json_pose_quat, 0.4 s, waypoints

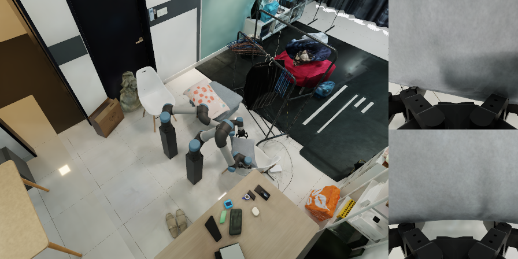R 331 -690 517, 17 12 -98, 66 -75 2, 85. L 647 -412 437, -19 -51 -84, -73 64 -23, 85. Camera -817 -1176 2728, 39 45 -80, 75 -66 0
{"right": {"position": [0.331, -0.690, 0.517], "rotation": [0.028, -0.930, -0.352, -0.101], "gripper": 0.085}, "left": {"position": [0.647, -0.412, 0.437], "rotation": [0.194, 0.366, -0.885, 0.211], "gripper": 0.085}}

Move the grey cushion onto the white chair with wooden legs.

{"left": {"position": [0.645, -0.413, 0.439], "rotation": [0.195, 0.365, -0.886, 0.211]}}
